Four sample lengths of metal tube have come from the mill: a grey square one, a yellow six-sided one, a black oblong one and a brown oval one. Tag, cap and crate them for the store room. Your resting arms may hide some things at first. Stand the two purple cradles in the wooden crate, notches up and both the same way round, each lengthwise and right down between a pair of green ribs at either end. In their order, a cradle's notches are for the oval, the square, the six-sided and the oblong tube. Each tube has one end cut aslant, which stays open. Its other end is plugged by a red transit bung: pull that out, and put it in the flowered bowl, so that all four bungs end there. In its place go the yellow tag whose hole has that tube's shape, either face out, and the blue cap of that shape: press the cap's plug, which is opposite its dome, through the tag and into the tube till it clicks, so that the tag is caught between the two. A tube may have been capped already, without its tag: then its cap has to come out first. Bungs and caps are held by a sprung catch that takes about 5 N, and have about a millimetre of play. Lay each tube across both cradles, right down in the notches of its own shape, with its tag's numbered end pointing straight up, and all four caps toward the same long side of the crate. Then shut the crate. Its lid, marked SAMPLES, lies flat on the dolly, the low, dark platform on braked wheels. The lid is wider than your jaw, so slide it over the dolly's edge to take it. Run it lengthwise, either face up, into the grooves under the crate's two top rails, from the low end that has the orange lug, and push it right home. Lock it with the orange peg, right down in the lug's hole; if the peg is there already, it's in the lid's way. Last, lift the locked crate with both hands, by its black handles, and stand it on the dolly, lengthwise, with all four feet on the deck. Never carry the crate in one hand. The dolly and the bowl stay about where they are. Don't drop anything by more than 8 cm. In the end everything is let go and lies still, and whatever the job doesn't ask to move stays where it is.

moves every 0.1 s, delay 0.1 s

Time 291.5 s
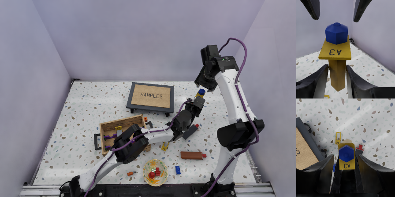C552 R575651386529581551582506443045 L574672383553483583584502446030

R513502480483482491500 L493516507490502507490
R522506470478468487518 L482524508479503513490
R527503465477456484518 L470525511470503517490
R532502452477450483512 L446510507463500517490
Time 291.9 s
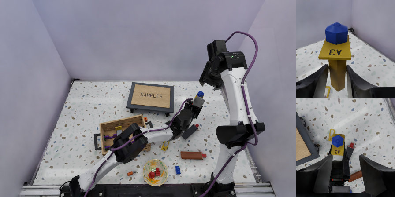C552 R580645381527583549590497456056 L572681384556498583583504444030

R533496441480448483500 L429492502459497514490
R518500447486452485500 L415475492460493510490
R503507461491457487500 L410468484462490506490
R476529486492458489500 L409472474465488504490
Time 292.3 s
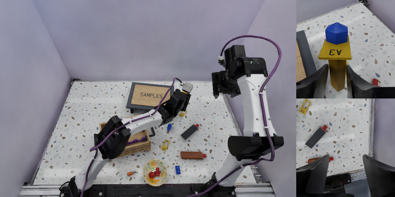C552 R590643363521587544598478497063 L552677388550534580585495448030

R456547506492458490500 L409480467466487503490
R439563512491455490500 L413495459466485503490
R432569510491455490500 L416506454466483502490
R433570497492455490500 L420521447464480503490
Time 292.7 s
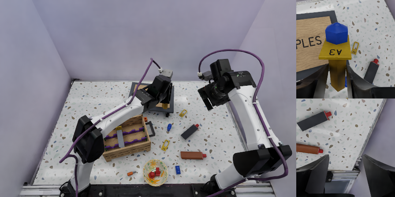C552 R578656358513590541588470538063 L526664382540556573591482464030

R435568488493455490500 L423531441463478503490
R442569474493455490500 L426537436463476505490
R447570466492455490500 L426539432463475506490
R459572454491457489500 L431534434467476507490
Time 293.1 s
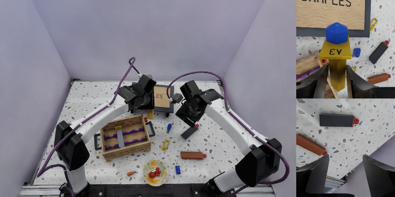C552 R558678350505594534558470576063 L504670366525578557597476490030

R469572445489459488500 L434528438471477507490
R484565444489465488500 L444521448478481506490
R495556447489470488500 L453516456483485506490
R503541459492479490500 L466512469489490505490
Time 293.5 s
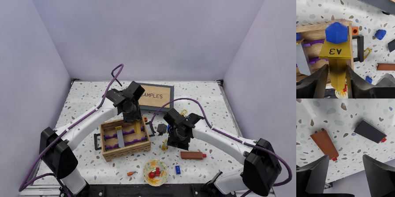C552 R550699332505597524520476595063 L487676350512591539597481516030

R507531467493484492500 L475510478492493504490
R507519481495491494500 L483509486494496503490
R506512489496494496500 L487509489496497503490
R505508494497496496500 L490508491496498503490
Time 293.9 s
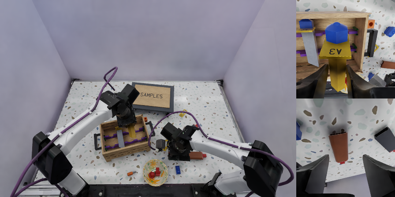C552 R550706323507598520505480598063 L482677346509593535596483523030

R505508494497497496500 L491507491497499503490
R506508493497497496500 L492506493497499503490
R506508493497497496500 L492506493497499503490
R506508493497497496500 L492505493497499503490
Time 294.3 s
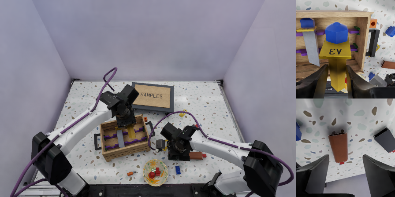C552 R550706323507598520504480598063 L481678345508594534596483523030

R505506495497498497500 L494504495498499502490
R503504497498499498500 L495502497
R502503498 L497501500
R502502498
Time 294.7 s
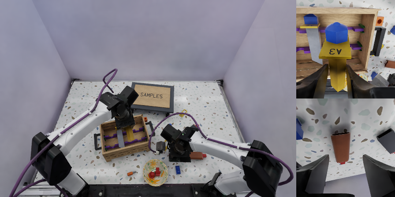C552 R551708322509598518501481598063 L480679343506595532596485524030

R501502499
hold
hold
hold
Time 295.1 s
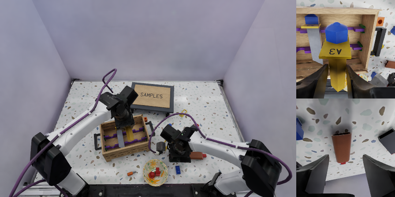C552 R551708322510598518501482598063 L479679343506595532596485524030

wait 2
R501502500499501499500 L501502502
R503505501498501498500 L501504503501500500490
R505511501495502495500 L502511504501500501490
R506515501493503492500 L502517505500500501490
R508520501491504490500 L502524505498500503490
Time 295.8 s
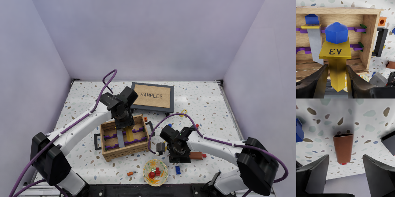C552 R552711321514598514500486599063 L479680343506595531596486525030

R507519503491504490500 L503528504496500504490
R502511506495504494500 L503525505496500504490
R499507508497503497500 L502527504495500504490
R498504508498502498500 L502525503495500504490
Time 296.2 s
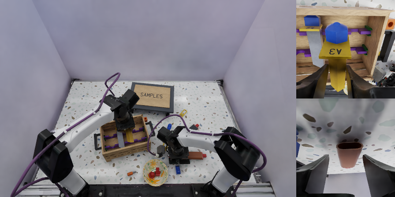C552 R556718320525597503502497600063 L479686343503596528596490525030

R498504507498502498500 L502523503495500504490
R498503506498502498500 L502521503495500504490
R498501506 L502519503496500503490
R498500506 L501517502496500503490
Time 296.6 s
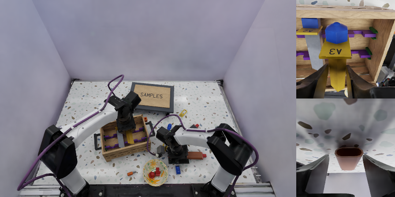C552 R556720320529596499503500600063 L479691343500597524597494525030

R498500506500502500500 L501516502497500503490
R498500506 L501517502496500503490
R498500505 L501517501496500503490
R498500504 L501516501496500503490
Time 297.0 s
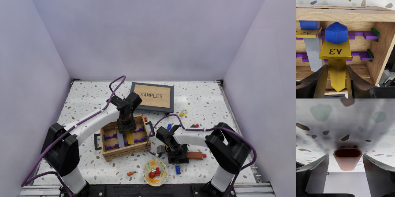C552 R556721320530595499503500600063 L479693343499597523597495525030

R497500504 L501513501497500502490
R497500504 L501511501497500502490
R497500504 L500509501
R497500503 L500509501
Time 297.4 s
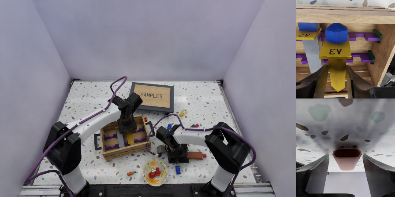C552 R556721321530595499504500600063 L479695343498598521597497526030

R497500502 L500509501
R498500501 L501508501
R498500501 L501507501
R498500501 L501503501
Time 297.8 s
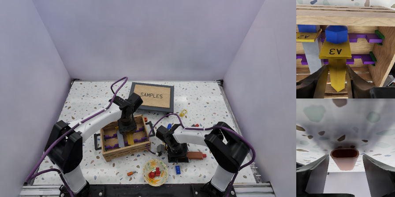C552 R556721321530595499504500600063 L479696343496598519597498526030

R498500501 L501499501
L501497501
L501497501
L502497501
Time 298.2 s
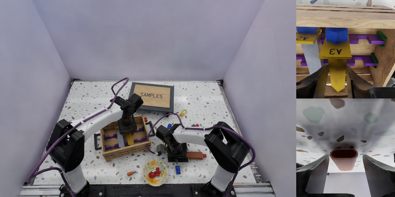C552 R556721322530595499505500600063 L479697343496598519597499526030

L502497501
L501497501
L501497501
L501497501
L501497501
L501497501
L501498501
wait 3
R500500500500500499460
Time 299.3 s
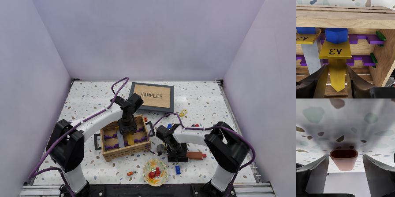C552 R556721322530595499505500600063 L479697344496598519597499526030

R500500500500500499460
R501500499499500499460
R501500499500500499461
R501500500500500499460
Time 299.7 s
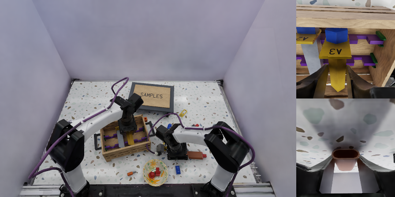C552 R556721322530596499505500600041 L479697344496598519597499526030

R501500499500500499460
R503495498499500499490 L501501500
R505490496498500498490 L501503500
R505483497 L502507501499500501490
R504478496 L502510500
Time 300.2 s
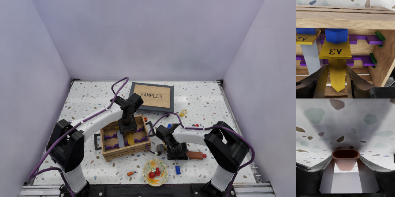C552 R556720322530596498505501600041 L479697344496598519597499526030

R504475497 L501512500
R505477496 L501513500498500502490
R505479497500500499490 L500516498497500503490
R505482497501500500490 L499520497495500504490
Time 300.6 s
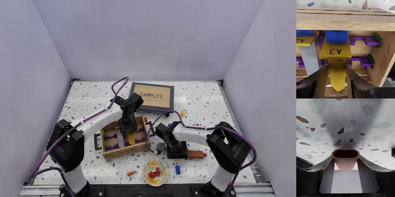C552 R555717322530595497505502600041 L480697345497598520597497526030

R504483498 L499522497495500504490
R503484499 L499522496495500504490
R503486499 L499520496495501504490
R503488499 L498520495495501504490
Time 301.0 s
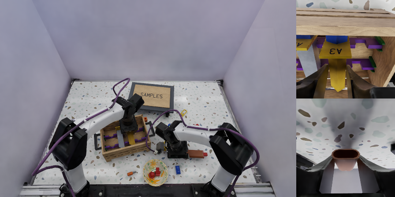C552 R555715322529596497505501600041 L480700345496598519597499526030

R504489498 L498519495495501504490
R504489498 L498517495496500504490
R504490498 L497515496497500504490
R503490499 L497514495497500504490
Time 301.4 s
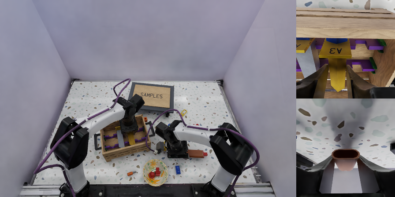C552 R555714322529596497505502600041 L480701345496598517597500526030

R503491499 L497514496497500504490
R502493500 L497514496497500504490
R502497500 L496514496497500504490
R502499500 L496514496497500503490
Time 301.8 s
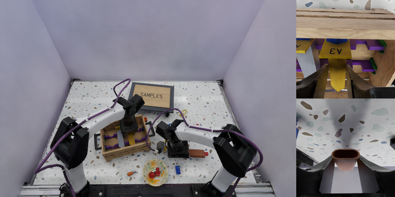C552 R555712321529596497505501600041 L480701345495598518597500526030

L496514496497500503490
L497514496497500503490
L497513496497500503490
L497512496497500503490
L496510496498500502490
L496508496
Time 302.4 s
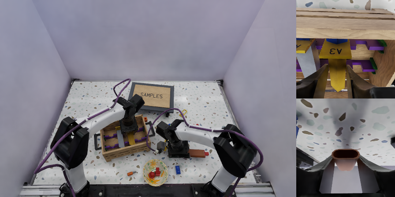C552 R556711321529596497505501600041 L480701345495598518597500526030

L495507496
L496506495
L496505495499500501490
L497505495
L497506496
L498508496
L498510496
L498511495
L498513495499500502490
L497513495
L497514495
L497514495
L497513496
L498513496
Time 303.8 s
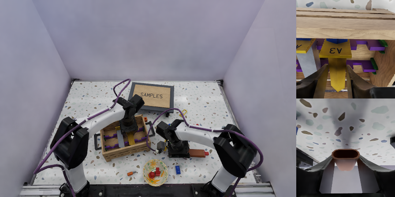C552 R556711321530595498505501600041 L480701345495598518597500526030

L498513496
L498513496
L498513496
L498513496
L498513496
L497509496
L497505496500500501490
L497501496
L497497496501500500490
L497497496
L497497496
L497497496
L497497496
L497497496
L498497497
L499497499
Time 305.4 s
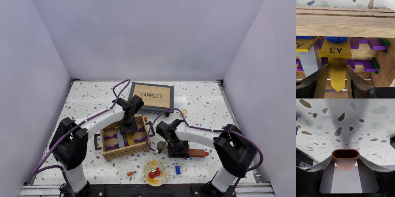C552 R556712322529596498505501600041 L479701344495598518597500526030

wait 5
L501502499
L501503499
L501504499499501501490
L501506499498501501490
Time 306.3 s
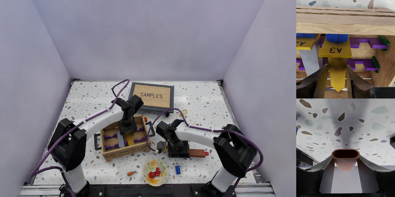C552 R556712321530596498505501600041 L479700344495598519597500526030

L502507499
L502509499497501502490
L502512499497501502490
L502513499496501502490
L502514499496501503490
L502514499496501503490
L502512499496501502490
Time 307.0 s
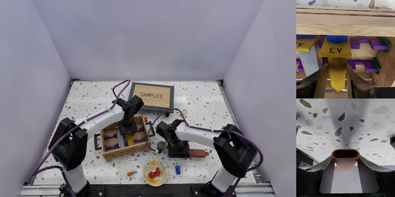C552 R556712321530596498505501600041 L479702344494598518597501526030

L501510499497500502490
L500509500497500502490
L500508500497500502490
L500508500497500502490
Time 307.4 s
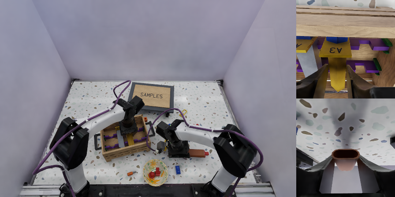C552 R556712321530596498505501600041 L479702343494598517597502526030

L501507500
L500503500
L500502499
L500503499
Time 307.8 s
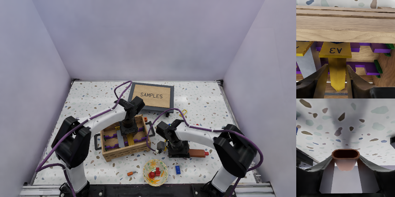C552 R556712321530595498505501600041 L479704344493598516597503526030

L500503499
L500502499
L500502499
L500502499499500500514
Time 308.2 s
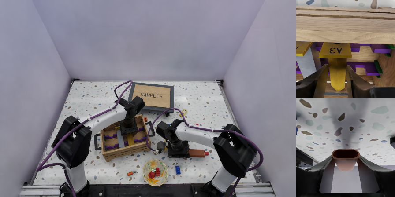C552 R556712321530595498505501600041 L479704344492599515597503526030

L500503499499500500511
L500502499500500500510
hold
L501495500
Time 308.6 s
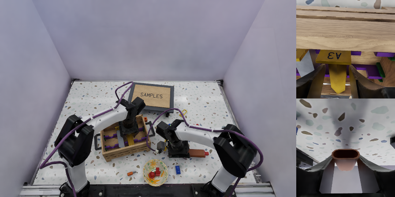C552 R556712321530595498505501600041 L479706343491599513597505526041

L501495500
R500498503499494503490 L500492499
R501495505498488506490 L499489498501500499500
R498489512497475512490 L497480496499500500500
R493483519498464518490 L495472493498500501500
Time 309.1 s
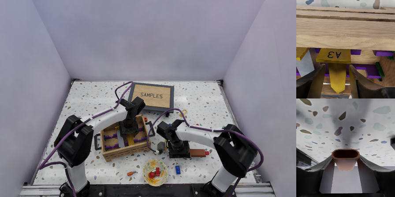C552 R557712322529596497500503600041 L479705343491599514597505526041

R480475526503457523490 L503458497499502497500
R470471530508453526490 L511448501500503492500
R455467530513453526490 L527442497498507480522
R444465530516454526490 L539442490493512470522
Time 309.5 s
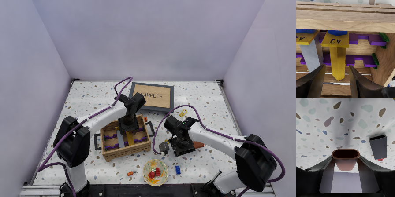C552 R554704328510599507466496594041 L481696344494599513597503525043

R435461526518454524490 L557442492494517456516
R428455524520454523490 L573441500497521445500
R426448518522457522490 L577441508501521440500
R428440515523461523490 L577437514505522437500
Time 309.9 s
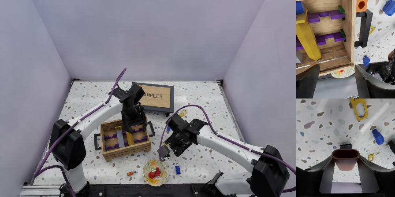C552 R541697332487598517434478572041 L496683342530595507594469515062

R438441511521469521490 L566444515506520443500
R448444508519475519490 L554453512506519450500
R459453506515482516490 L537470507503515463500
R467460505512487514490 L526483504500511472500
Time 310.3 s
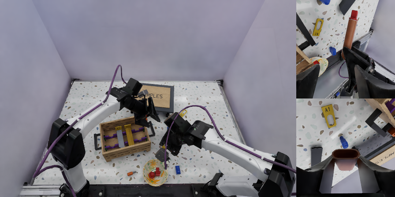C552 R529686333468592524422460548041 L514672346572570502570428502062

R473467506509491512490 L516495502498508482500
R476470507508494511490 L509505502496505489500
R478472507507495511490 L505505503497504493500
R479473507507495511490 L503503503498503495500
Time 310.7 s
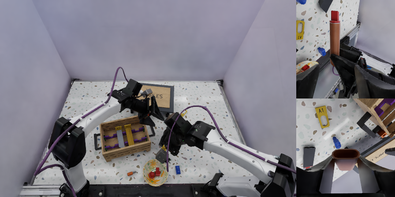C552 R526684333465590525420457542041 L518670346581559497559419499062

R479474507507496511490 L502500504499502495500
R480474507507496511490 L501500504499502495500
R482476507506496510490 L501500504499502496500
R487482505505497507490 L501500503499502496500
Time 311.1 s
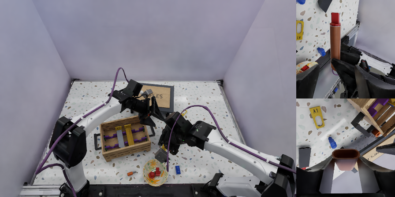C552 R524681334460588527421452539041 L519671346582558496558418499062

R492491503502498504490 L500501503499502497500
R497499501
R500502500
R501503500
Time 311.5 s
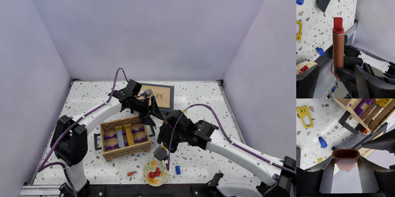C552 R521677335454584529423447536041 L519671347583555494555417500062

R502503500
R502503500
R502503500
R502503500
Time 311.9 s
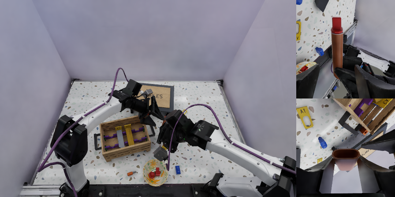C552 R521677335454584528423446536041 L519671347584555494555416500062

R502503500
R502503500
R502502500
R501503500
R501502500
R501502500
R501502500
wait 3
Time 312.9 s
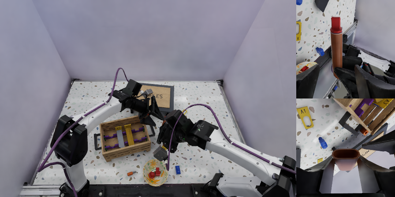C552 R521677335455585528423447536041 L519671347583555494555416499062

L504502500
L508504501
L513509499
L517512499500500501500
L518511497499501501500
L517511496499502502500
L515508498
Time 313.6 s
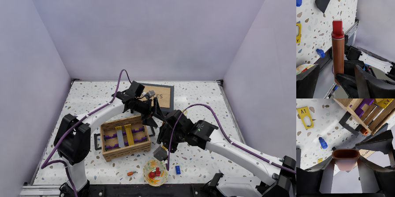C552 R521677335455585528423447536041 L522674346583555492556417499062

L514504500500501501500
L514501500
L514500500
L513501499501501500500
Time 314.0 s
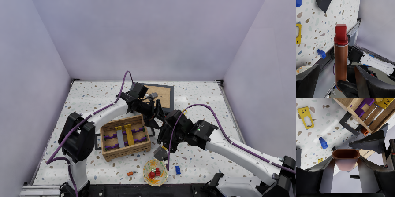C552 R521677334455585528423447536041 L524677346582557490557418499062

L514501500
L512500501
L510498501
L507497501
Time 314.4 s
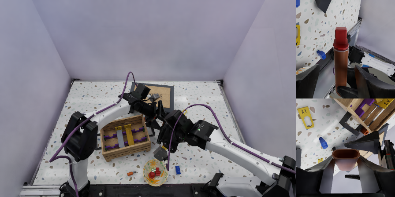C552 R521677334455585528423447536041 L526679345581557488557418499062

L507496501
L507496501
L507496501
L506496501
L504497501
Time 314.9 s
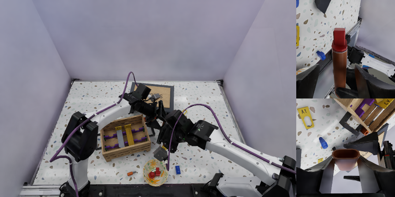C552 R521677334455585528423447536041 L527678345582557489557418498062

L502499501
hold
hold
hold
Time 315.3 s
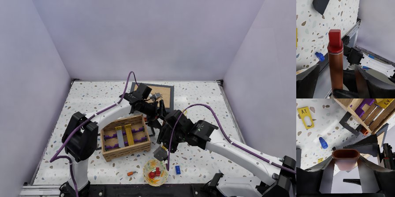C552 R521677334455585528423447536041 L528677345582556490557418498062

hold
L500501500499501500460
L500501500499501500460
L500501500499501500460
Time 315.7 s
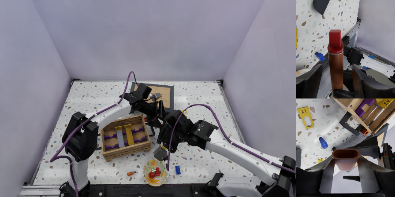C552 R521677335455585528423447536041 L528678346582557490557418498037

L499499498499501500477
L498498498500501500479
L498499498500501500479
L498498498500501500479
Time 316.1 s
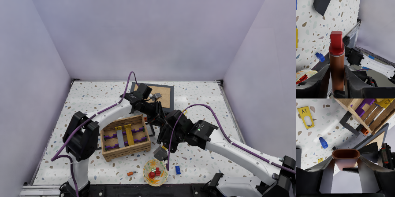C552 R521677335455585528423447536041 L528678346582557490557418498022

L498499498
L498499498
L498499498
L499499498
L499498498
L499498499
L499498499
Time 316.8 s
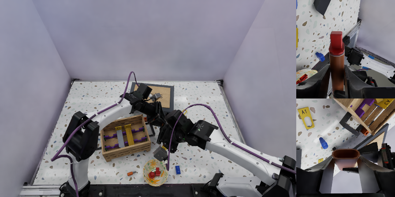C552 R521677334455585528423447536041 L528678346581557490557418499022

L499498499
L500499498
L500499499
L500499499
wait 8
